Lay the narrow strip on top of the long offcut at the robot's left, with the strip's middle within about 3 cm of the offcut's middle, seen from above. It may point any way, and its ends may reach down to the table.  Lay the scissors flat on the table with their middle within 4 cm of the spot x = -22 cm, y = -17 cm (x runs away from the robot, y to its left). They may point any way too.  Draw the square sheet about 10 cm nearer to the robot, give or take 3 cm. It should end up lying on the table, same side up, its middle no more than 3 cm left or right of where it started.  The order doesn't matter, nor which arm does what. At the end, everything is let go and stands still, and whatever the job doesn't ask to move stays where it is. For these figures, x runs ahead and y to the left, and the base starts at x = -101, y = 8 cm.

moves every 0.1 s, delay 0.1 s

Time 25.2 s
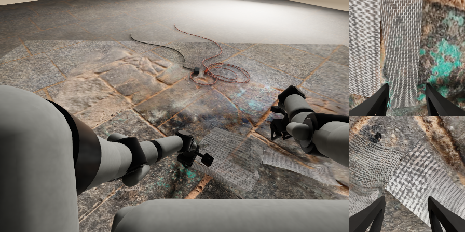C546 R621658366500600499600500509051e580571303 L522690352505600497451500413041e477584297

L498502499500500500492
L500501500500499500492
L500502500500499500492
L500502500500500500492
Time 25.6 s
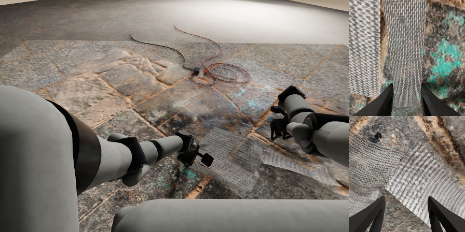C546 R621658366500600499600500509051e580571303 L522690352505600497451500413032e477584297

L499502500500500500492
L500501500500500500495
L500502500500500500506
hold
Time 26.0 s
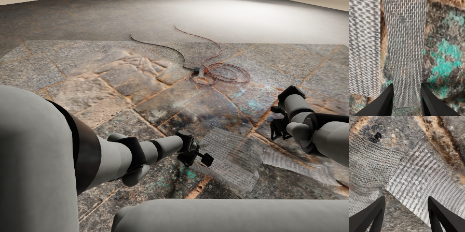C546 R621658366500600499600500509051e580571303 L522690352505600497451500413032e477584297

hold
L492501500500498500500
L484501500500496500500
L474502500500495501500
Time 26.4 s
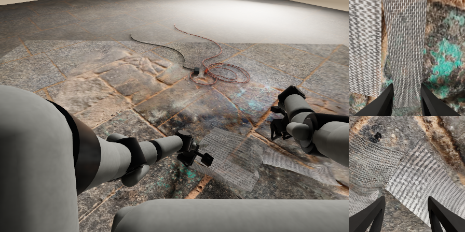C546 R621658366500600499600500509051e580571303 L520690353506600498454501411032e474584296

L470502499500495501500
L467502499499495501500
L463502498499494502500
L466501498500496502500
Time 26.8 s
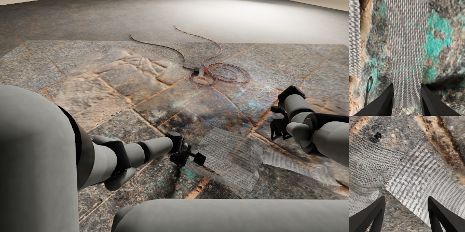C546 R621658366500600499600500509051e580571303 L510691351507600497460500408032e466585294

L469502497500497502500
L476501497
L484501499
L486501499
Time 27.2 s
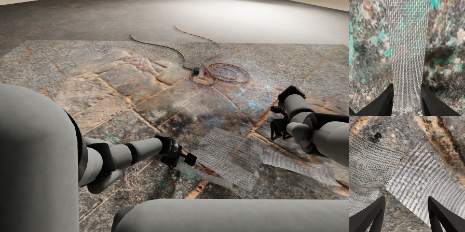C546 R621658366500600499600500509051e580571303 L502691350506600498462500407032e460584293

L488500499500499500500
L485501498
L487501498
L489500499
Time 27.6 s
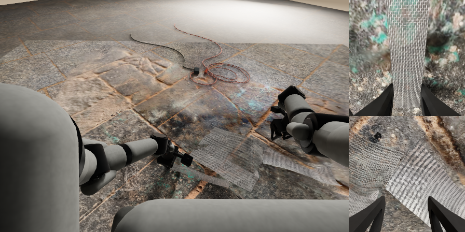C546 R621658366500600499600500509051e580571303 L499691350506600498464500407032e457584292

L489500499500499501500
L489500499
L491500499
L494500500
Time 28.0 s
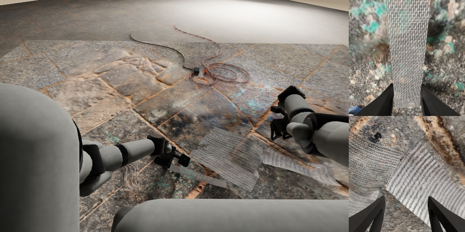C546 R621658366500600499600500509051e580571303 L496691349506600498464500407032e456583292

L496500500
L496500500
L497500500
L497500501
L497500501
L498500501
hold
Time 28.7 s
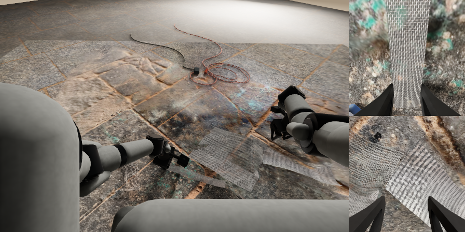C546 R621658366500600499600500509051e580571303 L495691349505600498464500407032e454583291

hold
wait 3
L494485496
L487470491
L480465493
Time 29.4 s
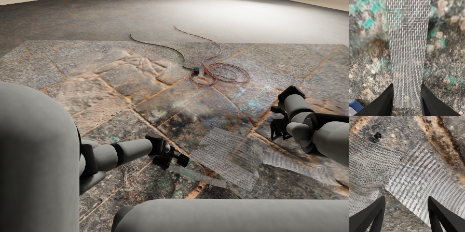C546 R621658366500600499600500509051e580571303 L495685347507600498464500407032e450579290

L475468494
L475478491500494501500
L475485490499488500500
L472493490500484500500
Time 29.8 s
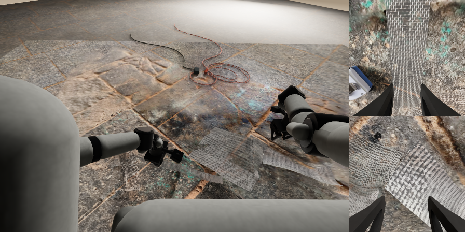C546 R621658366500600499600500509051e580571303 L485674343506600498472499404032e438572287

L471497491501482500500
L472501491500481500500
L473503490500481499500
L474503490501481499500
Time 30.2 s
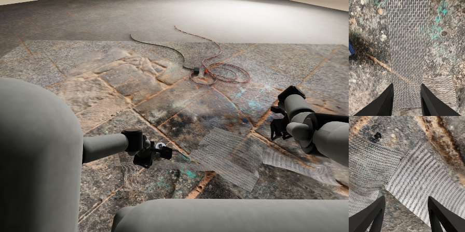C546 R621658366500600499600500509051e580571303 L474673340506600500498500400032e432569282

L474503489500481499500
L474504489500481499500
L473503490500481500500
L473504489500482500500
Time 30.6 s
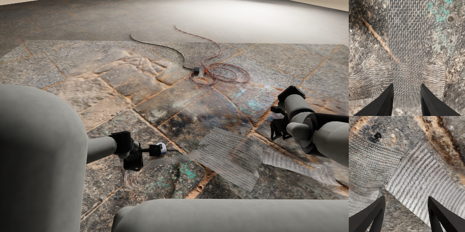C546 R621658366500600499600500509051e580571303 L463672337506600502526500403032e427569277

L474504490500482499500
L474504489500481499500
L473503489500481500500
L474504488500481500500
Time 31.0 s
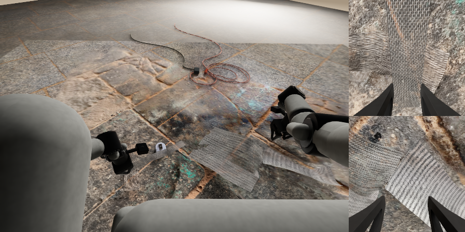C546 R621658366500600499600500509051e580571303 L453672334507600504551500414032e423569271

L474504489500481500500
L474504488500482500500
L474504488500482500500
L475506489500482500500
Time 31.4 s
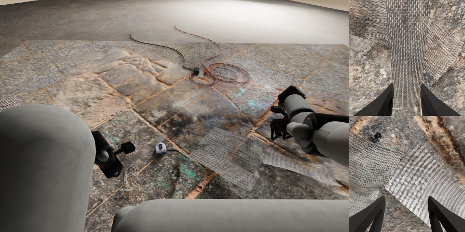C546 R621658366500600499600500509051e580571303 L442672330506600506572500431032e420570266

L476507489500481500500
L482514490500487500500
L485520491499493501500
L492525494499496500500
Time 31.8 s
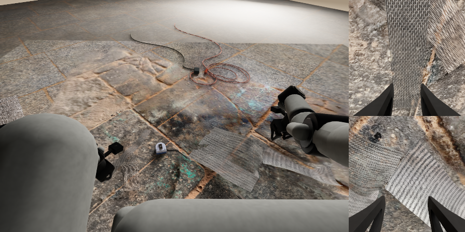C546 R621658366500600499600500509051e580571303 L435676326504600506584500445032e419572263

L499523501
L501520503
L501512501
L501511500
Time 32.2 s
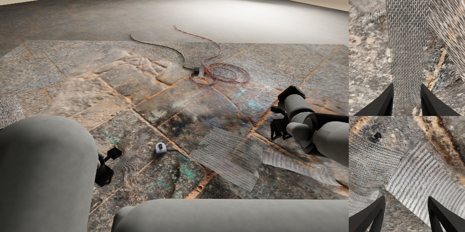C546 R621658366500600499600500509051e580571303 L434682326504600507585500447032e422576264

L500512500
L501512500
L501511499
L501511499
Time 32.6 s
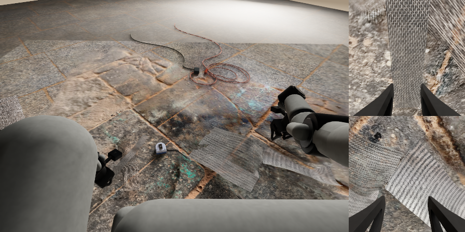C546 R621658366500600499600500509051e580571303 L434685327504600507585500447032e423578264

L501512499
L501512499
L501508499
L501505499
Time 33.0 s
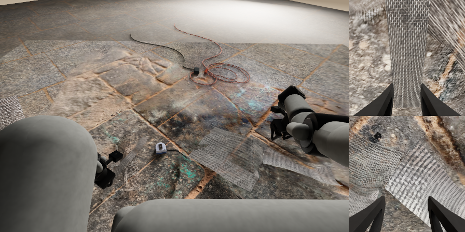C546 R621658366500600499600500509051e580571303 L434688327505600507585500447032e424580264

L500504499
L500504499
L500504499
L500504499
L500503499
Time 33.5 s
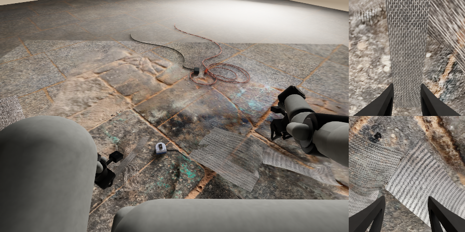C546 R621658366500600499600500509051e580571303 L434689327505600507585500447032e424580264

hold
hold
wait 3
L500501500500500500515
L500501500500500500515
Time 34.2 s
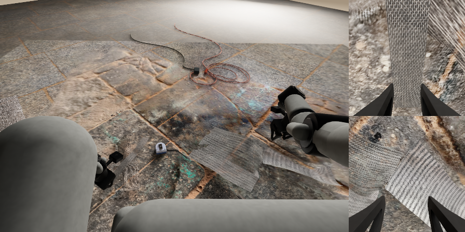C546 R621658366500600499600500509051e580571303 L434689327505600507585500447036e424580264

L500501500500500500510
hold
hold
hold
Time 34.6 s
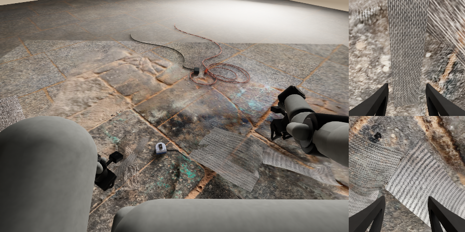C546 R621658366500600499600500509051e580571303 L434689327505600507585500447045e423579264

hold
L500484500
L500466500
L497455501
L493452504
L493451504
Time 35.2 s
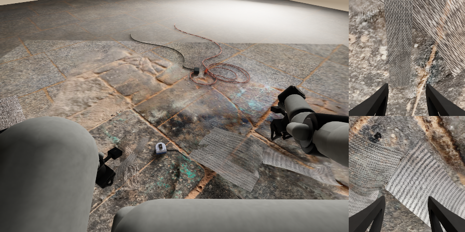C546 R621658366500600499600500509051e580571303 L436674325507600506585498447045e418571262

L495451503
L495471502
L495489503
L498499501
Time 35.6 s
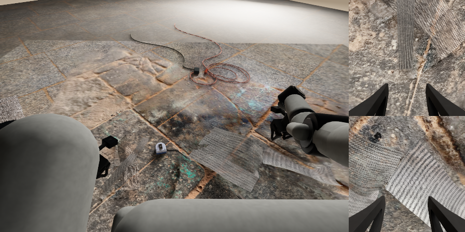C546 R621658366500600499600500509051e580571303 L435661327506600508584499446045e415562262

hold
hold
hold
hold
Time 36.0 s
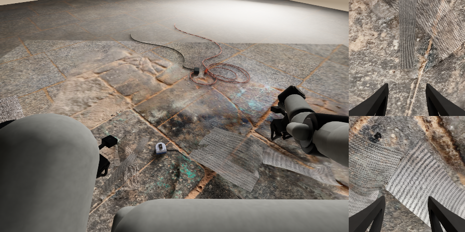C546 R621658366500600499600500509051e580571303 L434661327505600507584500446045e414562262

hold
B497503500
B493507500
B489510500
B486512500
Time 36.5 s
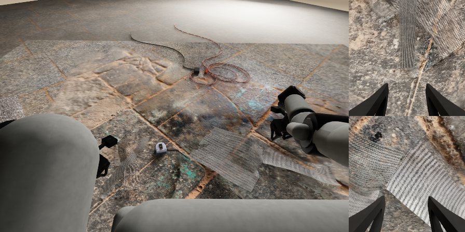C546 R621658366500600499600500509051e580571303 L434661327505600507585500447045e414562261

B485512500
B485512500
B485512500
B485512500
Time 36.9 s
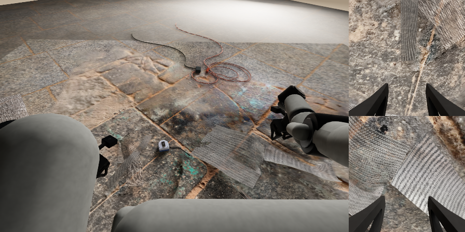C546 R621658366500600499600500509051e580571303 L434661327505600507585500447045e414562262

B485512500
B485512500
B485513500
B485513500
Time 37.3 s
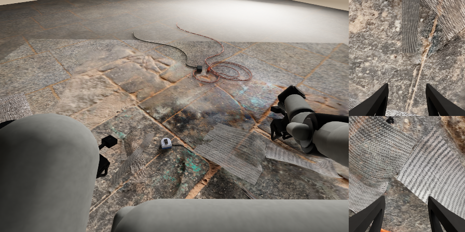C546 R621658366500600499600500509051e580571303 L434661327505600507585500447045e414562262

B485513500
B485512500
B485512500
B486512500
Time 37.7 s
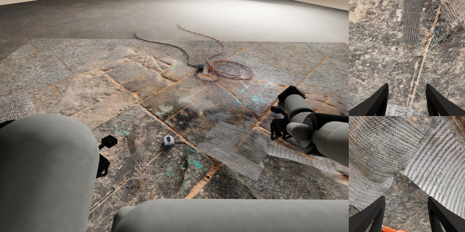C546 R621658366500600499600500509051e580571303 L434661327505600507585500447045e414562262

B486512500
B486513500
B485513500
B485513500
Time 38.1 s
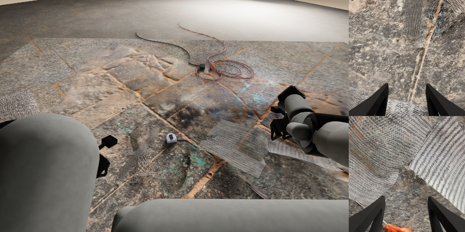C546 R621658366500600499600500509051e580571303 L434661327505600507585500447045e415562262

B485512500
B485512500
B485512500
B485512500
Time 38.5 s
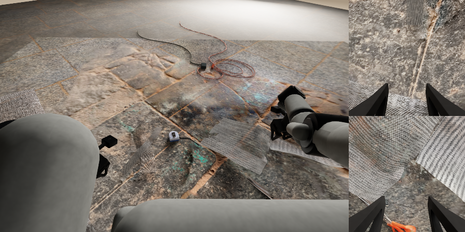C546 R621658366500600499600500509051e580571303 L434661327505600507585500447045e414562262

B485512500
B485513500
B485513500
B485513500
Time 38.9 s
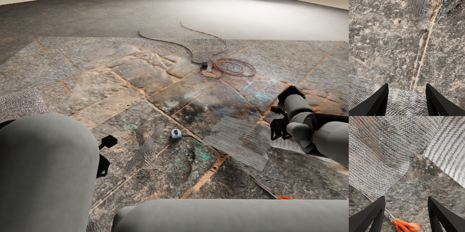C546 R621658366500600499600500509051e580571303 L434661327505600507585500447045e415562262

B485512500
B485512500
B485512501
B485512501
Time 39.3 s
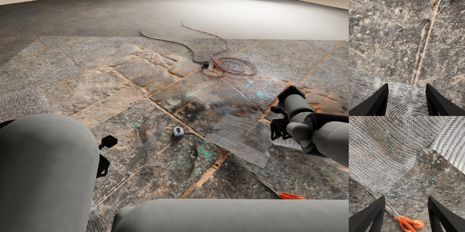C546 R621658366500600499600500509051e580571303 L434661327505600507585500447045e414562262

B485513500
B485513500
B489509500
B493506500
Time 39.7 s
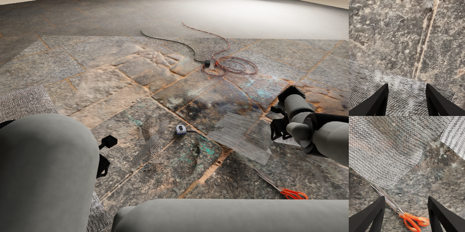C546 R621658366500600499600500509051e581571304 L434661327505600507585500447045e415562262

hold
hold
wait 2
R505500501501499499500e502502499
R518495504502498496500e507503496
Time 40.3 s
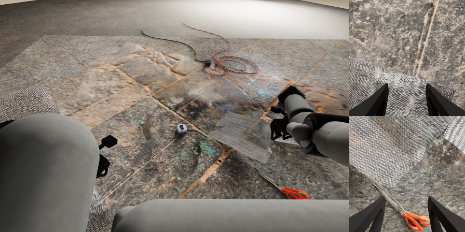C546 R620658367500600500600500509051e581571303 L434661327505600507585500447045e414562262

R536487508505495491500e515504492
R554479511507492487500e525506486
R560474512508489484500e533506481
R555476510507485483500e537505476
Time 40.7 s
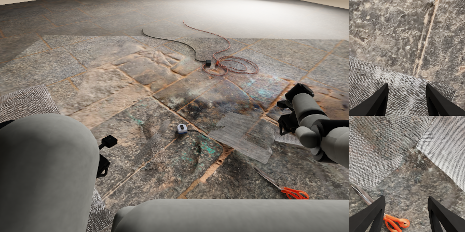C546 R636650373514598510597484520051e588572298 L434661327505600507585500447045e414562262

R545480506505481483500e538503473
R530489500502478486500e538500469
R513502491498475489500e537497467
R499518477494474492500e536493465
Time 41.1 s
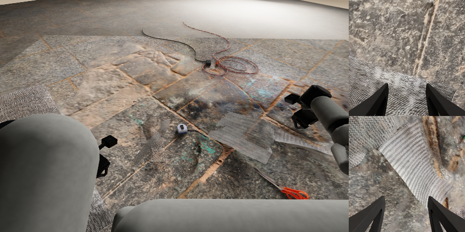C546 R645645375527594522580465549051e602572287 L434661327505600507585500447045e414562262

R486533460491475497500e534489464
R479543443488478501500e531486464
R477545428486481504500e527483466
R475543420485485507500e522481470
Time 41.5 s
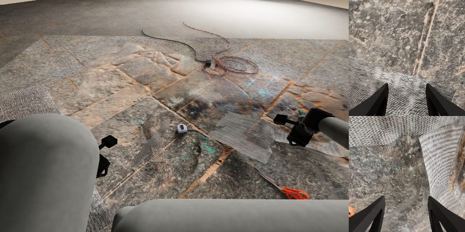C546 R633661355518597515558477578051e614567274 L434661327505600507585500447045e414562262

R478536418485489508500e518481474
R483527426487493507500e513483479
R488517442490496505500e509486485
R494508466495499503500e505491491
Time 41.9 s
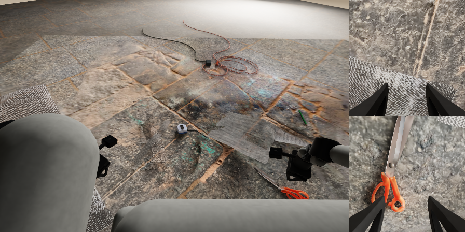C546 R624673325506600497550499587051e620561266 L434661327505600507585500447045e414562262

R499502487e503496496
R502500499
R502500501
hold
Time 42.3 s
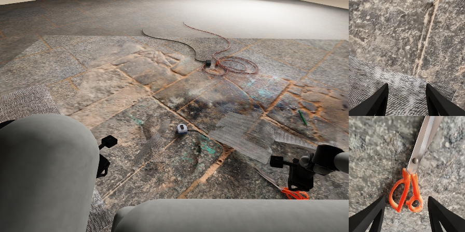C546 R623674322505600496550501587051e620561264 L434661327505600507585500447045e414562262

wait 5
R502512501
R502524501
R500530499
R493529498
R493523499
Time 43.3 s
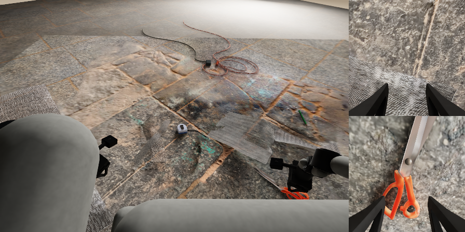C546 R625682322505600497550500587051e619566265 L434661327505600507585500447045e414562262

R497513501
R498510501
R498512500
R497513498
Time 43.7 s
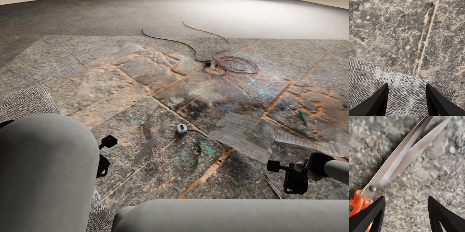C546 R626686323506600498550499586051e617570266 L434661327505600507585500447045e414562262

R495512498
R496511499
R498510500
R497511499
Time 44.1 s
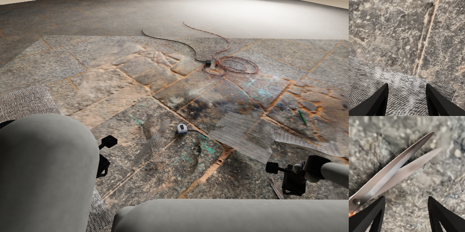C546 R625689323506600498550499587051e615573266 L434661327505600507585500447045e414562262

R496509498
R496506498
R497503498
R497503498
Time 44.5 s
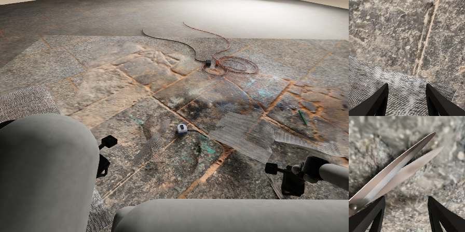C546 R625690323505600497550500587051e614574267 L434661327505600507585500447045e414562262

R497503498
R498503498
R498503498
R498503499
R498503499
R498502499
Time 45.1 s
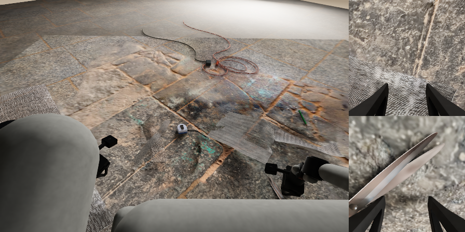C546 R625690323505600497550500587051e614574267 L434661327505600507585500447045e414562262

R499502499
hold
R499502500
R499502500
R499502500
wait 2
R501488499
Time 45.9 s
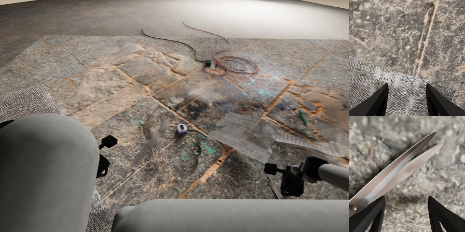C546 R625691323505600497550500587051e615573266 L434661327505600507585500447045e414562262

R502475499
R504474493500506499500
R510478489501513497500
R506487482501516498500
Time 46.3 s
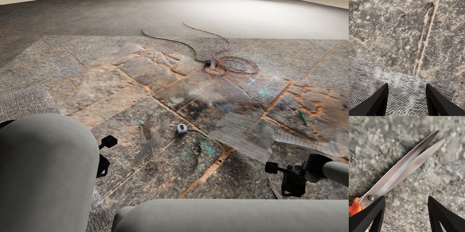C546 R623683320504600496557501582051e618569264 L434661327505600507585500447045e414562262

R500495476500517499500
R500501471499518499500
R500500472500518498500
R501499477500518498500
